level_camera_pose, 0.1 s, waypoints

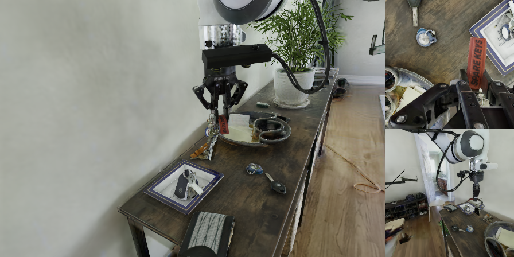R 55 225 530, 0 100 1, -98 0 -21, 22. Camera 396, -3 43 90, 100 8 0
R514556383500600501402500479022

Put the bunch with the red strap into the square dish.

R512553380500600499402500480000
